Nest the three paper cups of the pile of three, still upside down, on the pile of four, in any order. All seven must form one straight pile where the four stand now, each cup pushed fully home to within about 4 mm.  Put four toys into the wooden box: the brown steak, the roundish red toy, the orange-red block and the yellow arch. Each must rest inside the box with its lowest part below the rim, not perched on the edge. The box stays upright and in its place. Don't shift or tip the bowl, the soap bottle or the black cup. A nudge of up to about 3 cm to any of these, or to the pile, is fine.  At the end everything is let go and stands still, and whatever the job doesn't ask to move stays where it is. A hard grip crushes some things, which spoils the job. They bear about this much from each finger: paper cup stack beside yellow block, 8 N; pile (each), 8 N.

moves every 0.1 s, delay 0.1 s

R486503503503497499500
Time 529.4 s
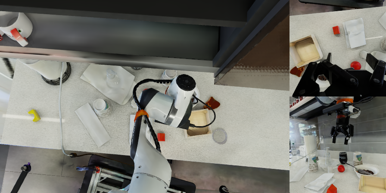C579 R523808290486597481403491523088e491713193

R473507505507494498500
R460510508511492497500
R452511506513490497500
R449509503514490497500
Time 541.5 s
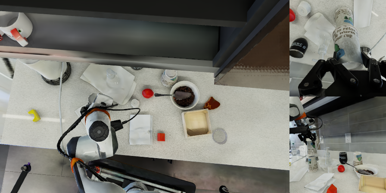C579 R447808306482588545407499464064e489716171

R544499521499509500500
R544498523499509501500
R543498524499509501500
R542498526499509501500
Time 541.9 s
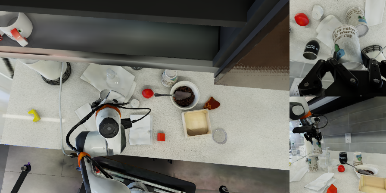C579 R461807311487588546403499474064e488716171

R541499527499509500500
R541500528499509500500
R541501529499509501500
R542501530499509501500
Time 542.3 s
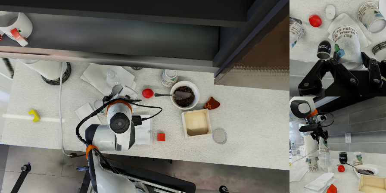C579 R473806316491587548402500482064e487715174

R543501531499509501500
R543501531499509501500
R543501531499509501500
R543501532499509501500
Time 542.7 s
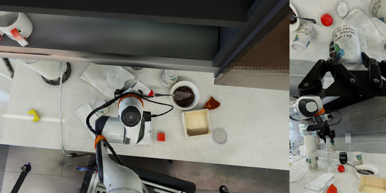C579 R488805322496588548400499493064e486714180

R543501532499509500500
R543502532499509500500
R543502532499509500500
R544502532500510501500
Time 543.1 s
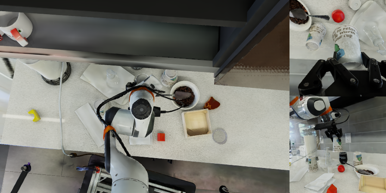C579 R501804329501588548400500503064e487713187

R545502532500510501500
R545503532500510501500
R545503532499509500500
R545503532499509500500
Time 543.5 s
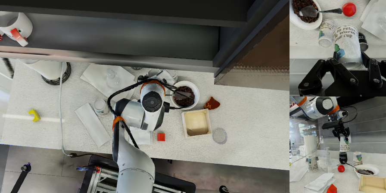C579 R515803335506588548401500514064e489713194

R532504526499506501500
R529505525499506501500
R526505523499505501500
R525504522499505500500
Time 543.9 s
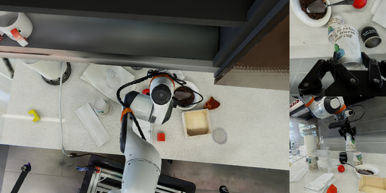C579 R524803340509588547402499521064e491713201

R521504519499504500500
R518506517499504500500
R516507515499503501500
R514508514
